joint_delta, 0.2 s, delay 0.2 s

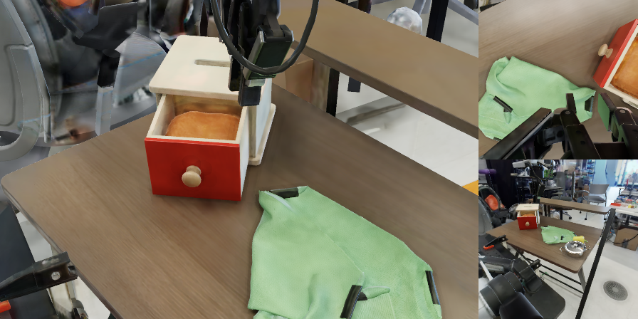R joints -4 24 22 -109 -9 125 30, 572 167 193, -12 0 -99, 14 99 -1, 30. Camera 308 -349 527, 36 72 -59, 89 -45 0

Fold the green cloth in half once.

R500666498696525416478499
